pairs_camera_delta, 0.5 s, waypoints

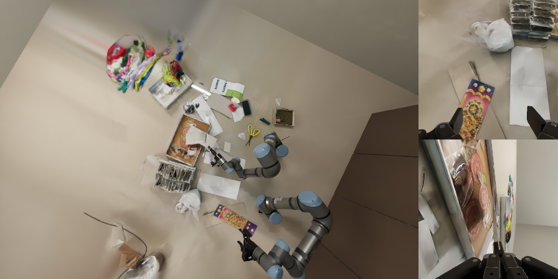R -2 78 1303, -64 -69 33, -21 -26 -94, 2. L 222 718 981, -47 -3 88, 13 -99 3, 88. Camera 1434, 0 -4 -100

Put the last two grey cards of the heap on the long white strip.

R: position x=+52 y=+34 z=-34 rotation rx=+1.5 ry=-1.8 rz=-2.3 grip=-1
